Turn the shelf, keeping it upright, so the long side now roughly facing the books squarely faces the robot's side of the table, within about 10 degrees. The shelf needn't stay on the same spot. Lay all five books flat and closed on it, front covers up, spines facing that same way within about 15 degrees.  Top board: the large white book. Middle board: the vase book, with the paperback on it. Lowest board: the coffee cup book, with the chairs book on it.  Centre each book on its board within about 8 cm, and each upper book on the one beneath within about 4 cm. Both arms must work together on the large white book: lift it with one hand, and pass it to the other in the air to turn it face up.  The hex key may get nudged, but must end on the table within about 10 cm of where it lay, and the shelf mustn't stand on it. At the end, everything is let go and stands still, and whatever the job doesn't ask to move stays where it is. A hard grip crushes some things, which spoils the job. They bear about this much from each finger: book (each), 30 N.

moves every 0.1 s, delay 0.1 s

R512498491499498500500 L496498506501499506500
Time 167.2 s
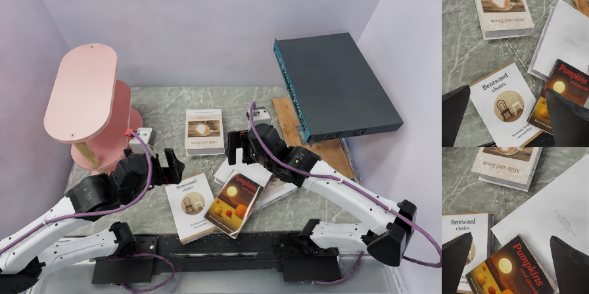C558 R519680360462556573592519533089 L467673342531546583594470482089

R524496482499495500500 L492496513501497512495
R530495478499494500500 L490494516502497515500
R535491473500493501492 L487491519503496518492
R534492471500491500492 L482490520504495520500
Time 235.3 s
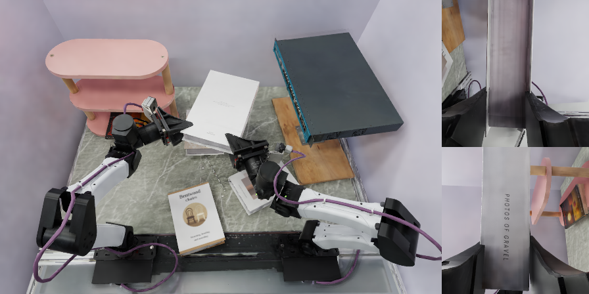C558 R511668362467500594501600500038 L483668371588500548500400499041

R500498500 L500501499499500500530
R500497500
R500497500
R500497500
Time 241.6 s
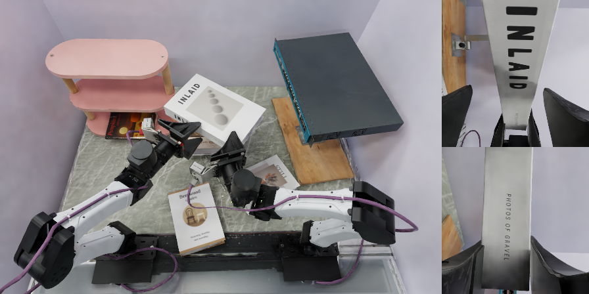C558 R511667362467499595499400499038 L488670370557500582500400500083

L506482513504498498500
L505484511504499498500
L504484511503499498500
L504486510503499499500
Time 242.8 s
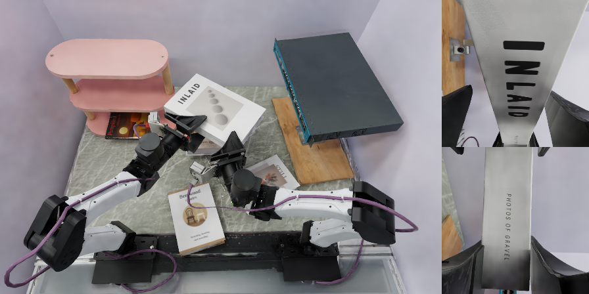C558 R511667362467499595499400499038 L491670375557501582500400501083

L499488503503499499500
L499493502
L499498501
hold
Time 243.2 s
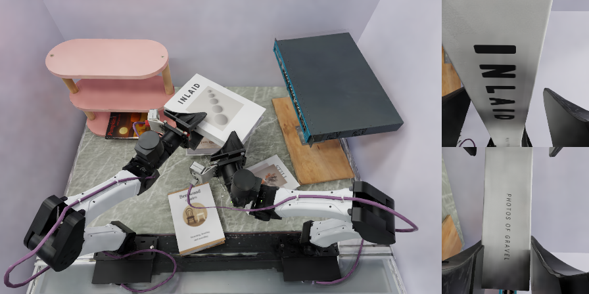C558 R511667362467499595499400499038 L491667376557498582499400499083

hold
L499499500500500500492
L499499500500500500492
L500499500500500500484
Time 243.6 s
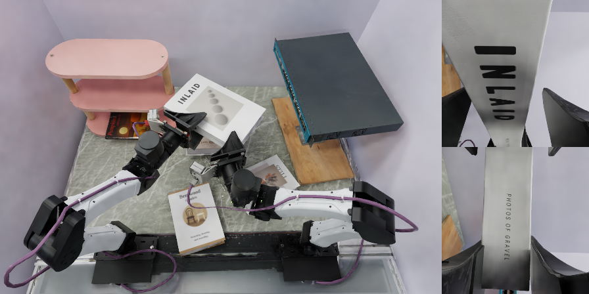C558 R511667362467499595499400499038 L491667376556498583499400499079

L500499500500500500484
L500499500500500500484
L500500500500500500484
L500500500500500500484
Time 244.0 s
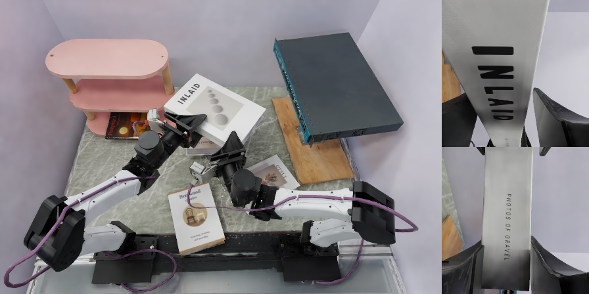C558 R511667362467499595499400499038 L491667376556498583499400498057

L500501500500500500484
L499500500500500500484
L500500500500500500484
L500500500500500500484
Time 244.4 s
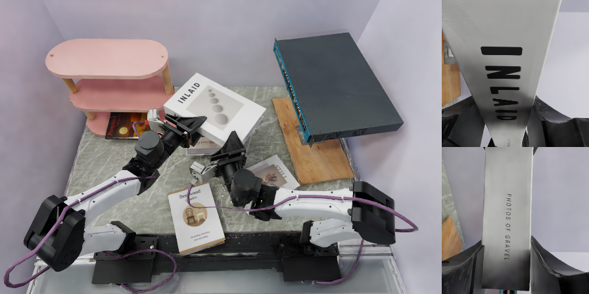C558 R511667362467499595500400499038 L491667376556498583499400498039

L500500499500500500484
L500500500500500500484
L500500500500500500492
L500500500500500500492
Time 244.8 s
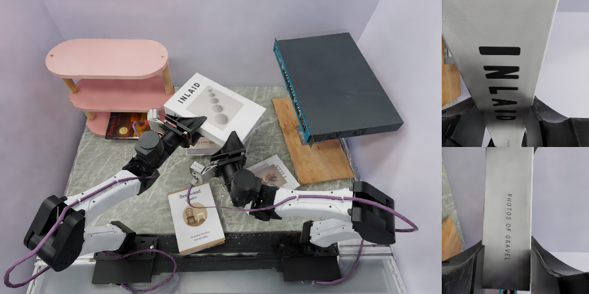C558 R511667362467499595500400499037 L491667376556498583499400498038

L500501500500500500492
hold
R500501500499500499538
R500501500499500499538
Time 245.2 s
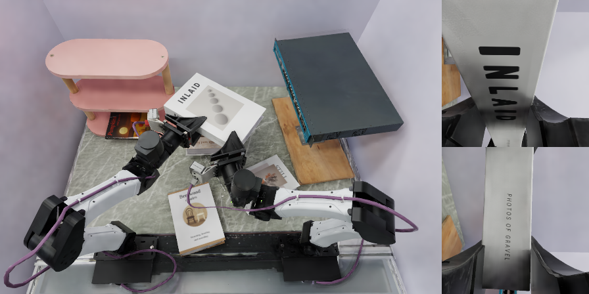C558 R511667362467499595500400499040 L491667376556498583499400498038

R500500500499500499531
hold
hold
hold
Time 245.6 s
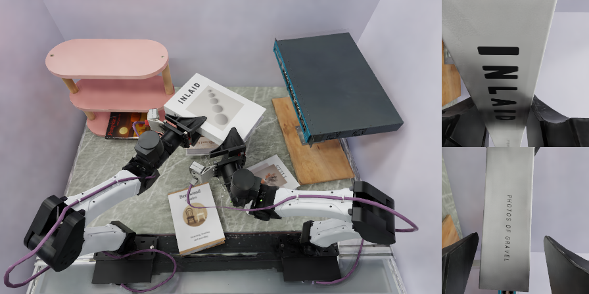C558 R511667362467500595498400499074 L491667376556498583499400498039

hold
hold
hold
R505499486
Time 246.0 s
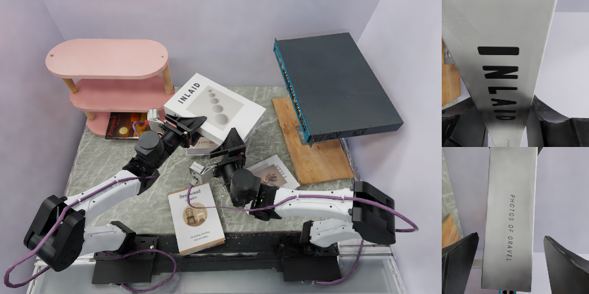C558 R511667362467500595498400500074 L491667376556498583499400498039

R510500472
R513501465
R519508462
R522513463499504496500
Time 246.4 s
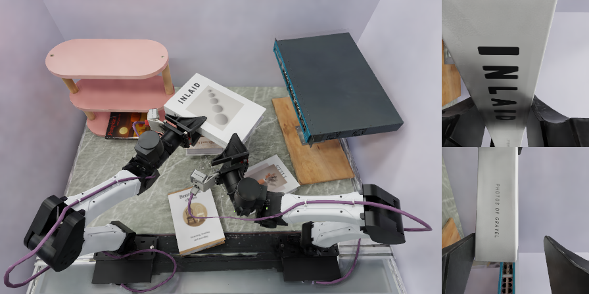C558 R512664353464497593504400499074 L491667376556498583499400498039

R521516466499505494500
R525520480496503492492 L495486500502499498490
R530524495493502489492 L491471500504498496490
R534528503491500487486 L487457500506497494490
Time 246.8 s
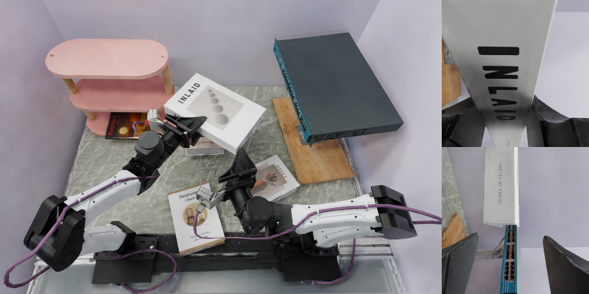C558 R516664343462499593505400501070 L491667376556498583499400498039

R526529504492500487492 L487455499507498493490
R520534507490497485484 L483446501509497494490
R516539510488495483485 L481446503508497496490
R518538512485493482487 L478445505508497499490
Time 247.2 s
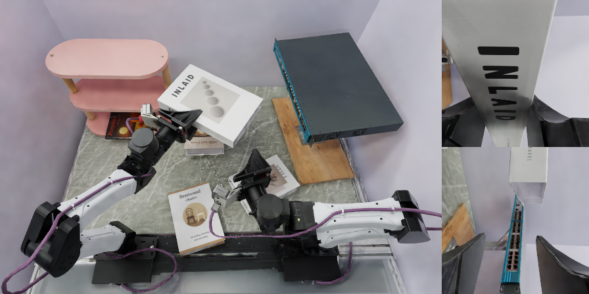C558 R525666344462507592501400508053 L487658378553491584496400493039

R515529509488494487500 L483454502507499499490
R513527506487493488485 L480462503506499501490
R512528506486493487492 L477470507504499502490
R516528508484493487489 L471471513504497503490
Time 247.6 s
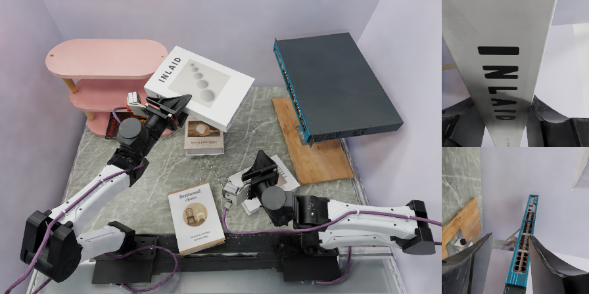C558 R532672347460521589491402519037 L480646381548485586495401486039

R513522505487494490500 L476472509504498502490
R513522503486493490487 L477477509503498501490
R512524502485492489490 L476484512500498501490
R516524504483492489493 L470485518499497501490
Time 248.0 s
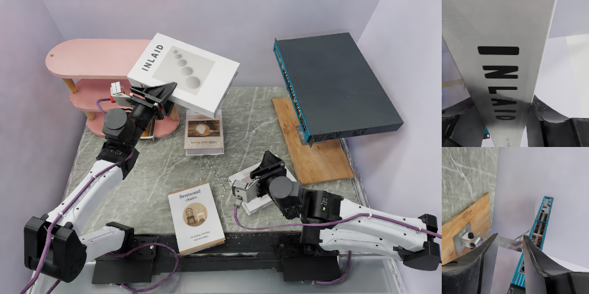C558 R538676350459534585485406530025 L470640386542482589497402482039

R513522503486493490500 L475487516499497500490
R510522500486491489500 L475488515498497500490
R509523499485490488500 L475490514497497499490
R513522501484490488500 L469488517496496499490
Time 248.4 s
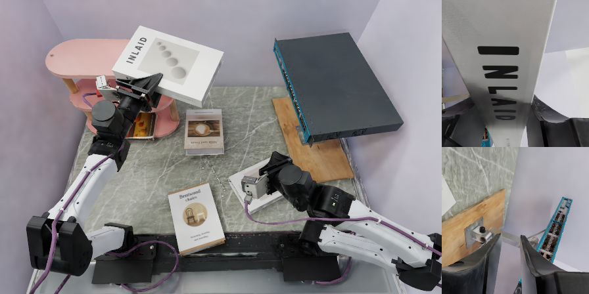C558 R544680351459546579479411542021 L460638392536483592499402482039

R511518501487492490500 L473488515497496499490
R510521499486490490500 L473490514496496498490
R510524498484488489500 L473492514496497498490
R514524500482489489500 L467492516496496498490
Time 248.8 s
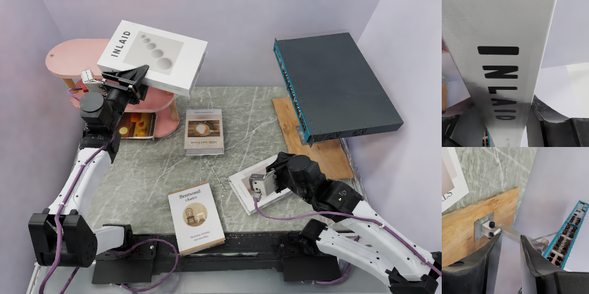C558 R550682353461558572473418551021 L450636397528485595501401484039

R510521500486491490500 L474492512496497498490
R499518497490489493500 L477494510497498498490
R492514495493490495500 L482494508497499497490
R493510497496492497500 L482493509498499497490
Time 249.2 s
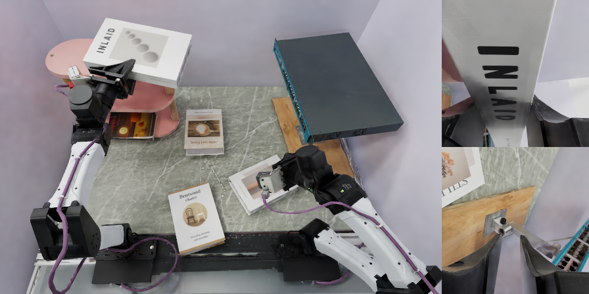C558 R555686353463567564467426559021 L439635402521487597502401486039

R494508499497494497500 L485494507498499497490
R496507500497496497500 L487493505
R496507500498497498500 L491493503499501498490
R498505500 L490492504500501498490
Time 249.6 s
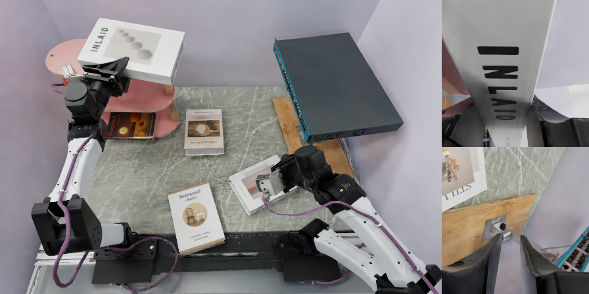C558 R554687353461569561463428559021 L434636405518489598502401488039

R500502500 L491492503500500498490
L493492503
L494490502500501498490
L493489502
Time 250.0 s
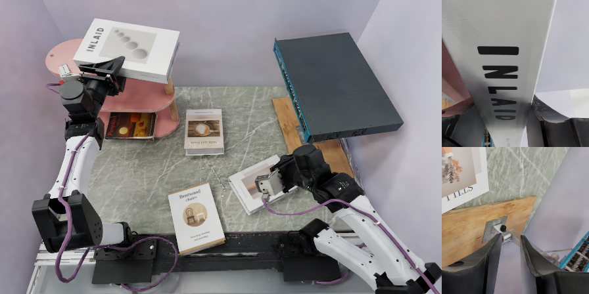C558 R554688353461570559461429559021 L431637407516490598502401489039

L493489502501500498490
L496491501
L499491500
L501490499
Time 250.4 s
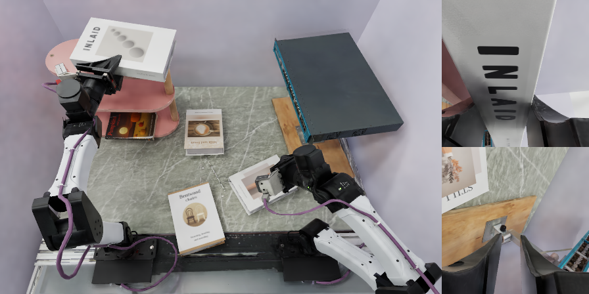C558 R554687352461570560461429559021 L428637407515490598502401489039

L501490499
L501490499
L501490499
L501491499
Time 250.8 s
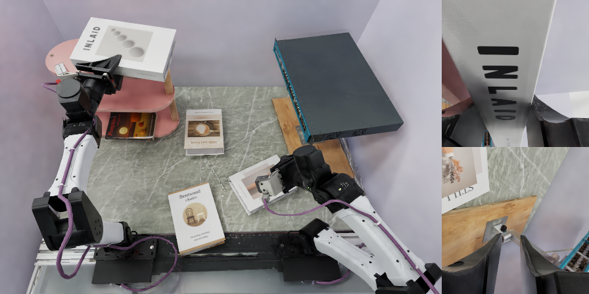C558 R554688352461570559461429559021 L428636407515489598502401489039

L501495499
hold
L500502500
L499502500
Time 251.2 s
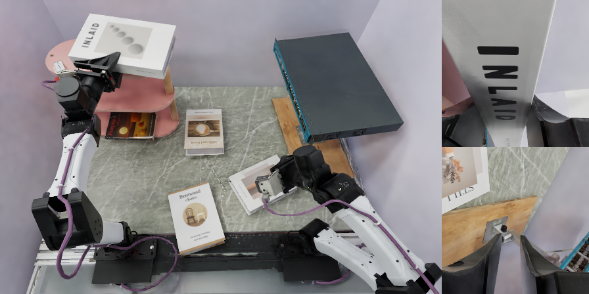C558 R554688352461570559461429559021 L429634407516488598500401487039

hold
hold
hold
hold
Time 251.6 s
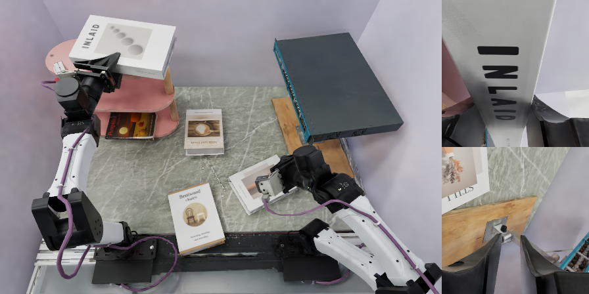C558 R554688352461570559461429559021 L428634407516489598500401488039

hold
L486500502499497499490
L471501503498494499490
L459504510497492498490
L456509516496491498490
L461515516495492498490
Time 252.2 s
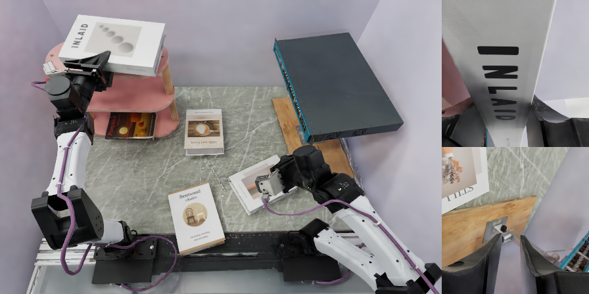C558 R554688352461570560462429559021 L419634408510489599500401489039

L465519513494493498490
L477519498492496498490
L487516488492498499490
L498515479491500500490
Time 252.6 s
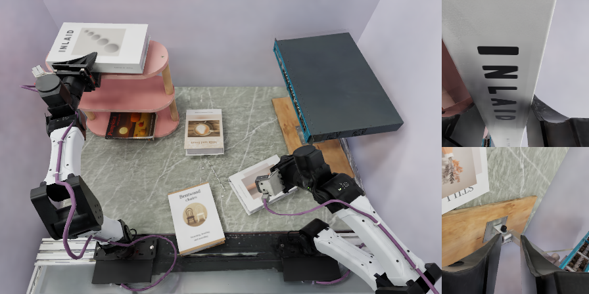C558 R554688352461570560462429559021 L408640412501496600498400496039

L504515473491501501490
L507510475494501502538
L506508481496501502538
L505510490497501502530
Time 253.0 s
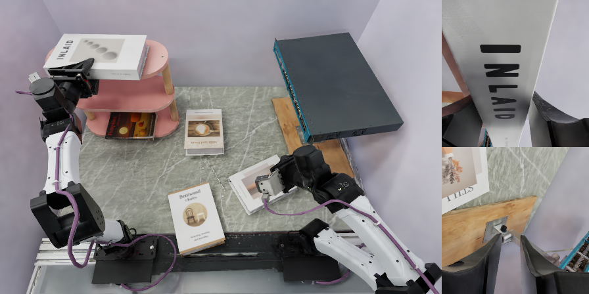C558 R554688352461570560462429559021 L407641407501502600497400502060

L504515494496501501500
L503515495496501501500
L503515495496501501500
L505516487495502501500
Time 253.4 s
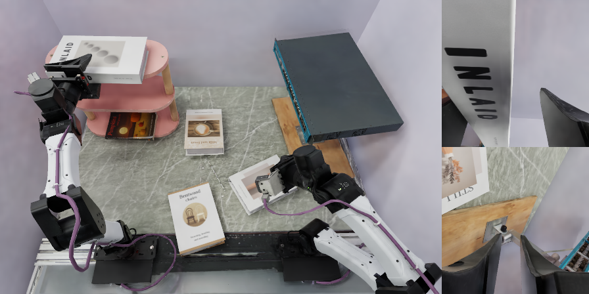C558 R554688352461570560462429559021 L408641406501503600497400503076

L506511480496503500500
L505505481498503500500
L504500481
L503502485
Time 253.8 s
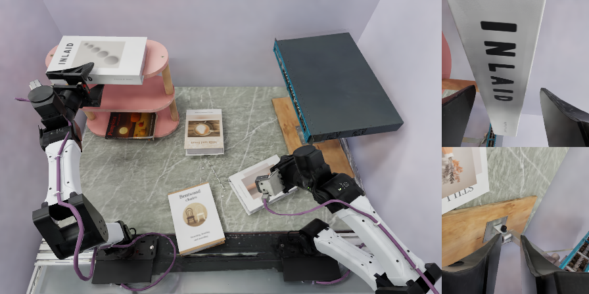C558 R554688352461570560462429559021 L409644401503506600498400506076

L502506485
L501505490
L500502491
L499501493499499500500
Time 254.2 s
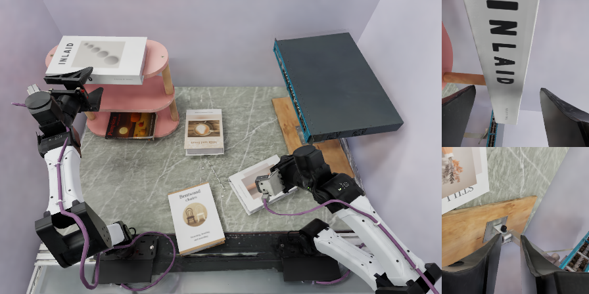C558 R554688352461570560462429559021 L409644396504506600498400506076

L498501492499498500500
L498501491500498501500
L497500491
L496502494
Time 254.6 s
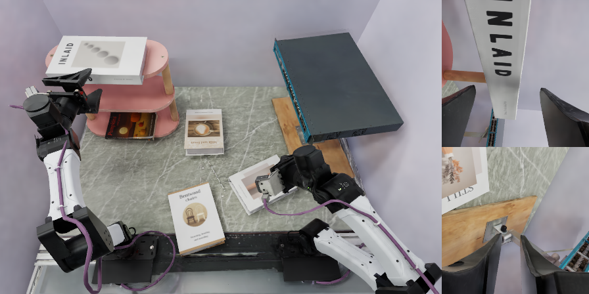C558 R554688352461570560462429559021 L409644394503505600498400505076

L497502497
L499504500
L500504500
L500504501
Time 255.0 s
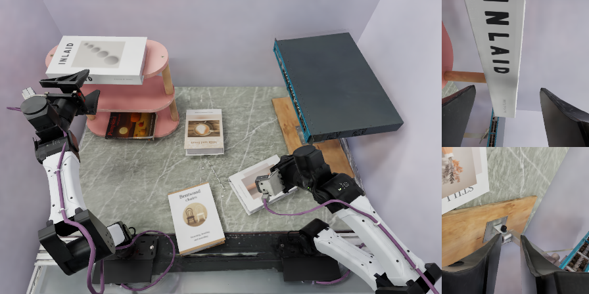C558 R554688352461570560462429559021 L408643393503504600499400505076

L499504501
L499504501
L500503501
L500502501
L500501500
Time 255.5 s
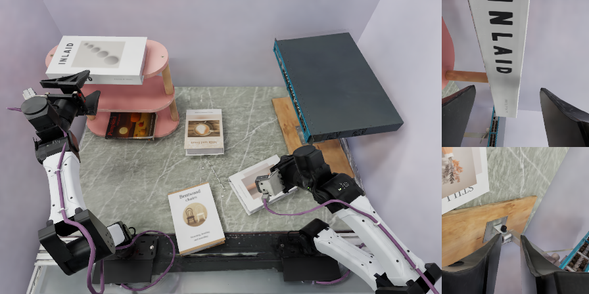C558 R554688352461570560462429559021 L408644393503505600499400505076

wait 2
R497512492497501499492 L511507494500504503493
R494524483495502498492 L523514488501508506493
R493532478494503497494 L531518484501512508495
R495535476494505497494 L537514482503514511492
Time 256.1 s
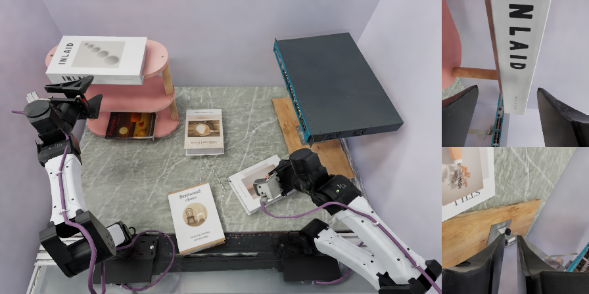C558 R552692349461572557460431560014 L410649391505508600500400508069

R499535478495508497495 L540509483505517512493
R501533479495509497500 L539509485505517512495
R500533479495509497500 L539512487505517512493
R500532479496510497500 L539514489505517512493
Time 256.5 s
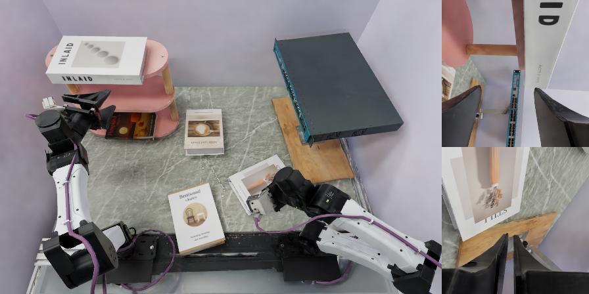C558 R549704341464578551457437565007 L420655386518510598509401508062

R501532480496510497500 L538514490505517512495
R500533480496510497495 L539515492505518512492
R500533480496511497495 L539515494505518513493
R500529483497510498500 L536514495504517511495
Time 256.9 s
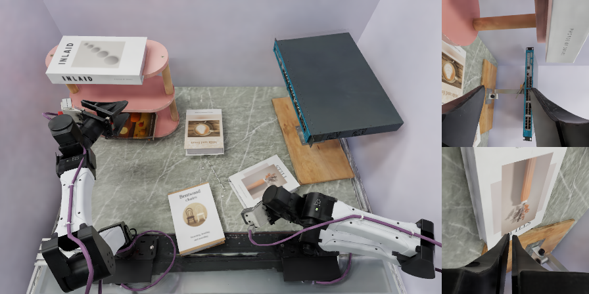C558 R547715333468582547456443570002 L431662383533512594520402506052

R500526484498509498500 L536517497504517511493
R500522487499509499500 L537521499503517511493
R499517489500508499500 L534522501502516510495
R500511494500507500500 L535524501501516510493
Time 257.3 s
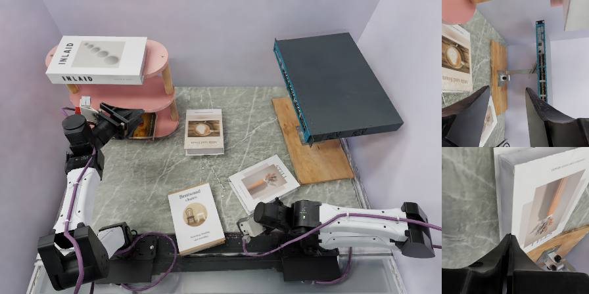C558 R546724326473586544457448574000 L443667382547515587530404500043

R502504500502506500500 L535524502502517511493
R503499504502505501500 L533522501502515510495
R504498504503503500500 L536524501502516510492
R504498504503502499500 L536523501502516510493
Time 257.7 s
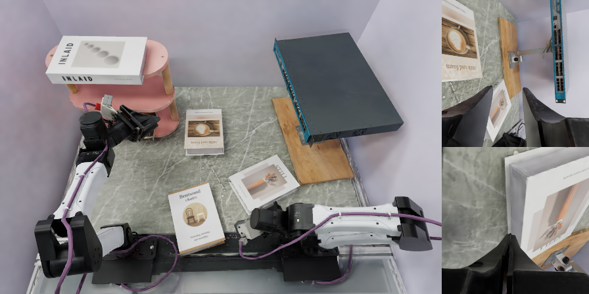C558 R546726325475586544460449576000 L453675382559520578538408496035

R504498503503501499500 L533521501502515510495
R504499503 L535521502503516510492
R503499502 L536519502504516511493
R503500501 L532514503504515510495
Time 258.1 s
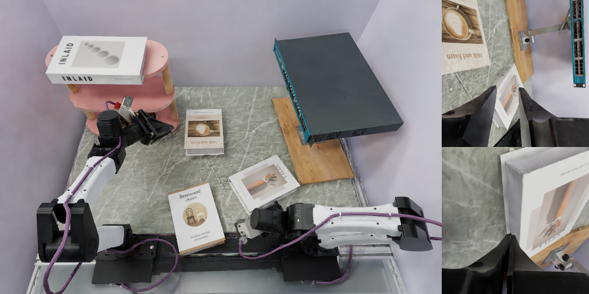C558 R546726326475585546461448576000 L463684381568527568545411490025

L534514504505516510493
L535515504505515511493
L532513504504514510494
L535516503504515511494
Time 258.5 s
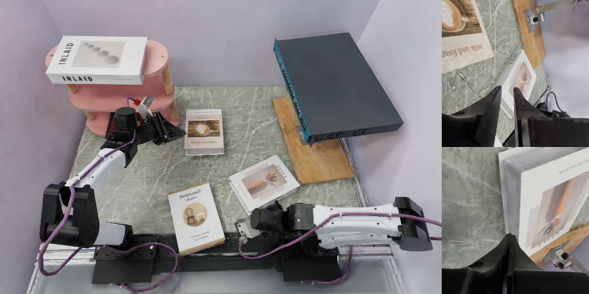C558 R546726326475585547462447576000 L474690380576533557551416480016

L534517504505514512494
L530515505504512510500
L533519503504513511500
L533520503504514512500
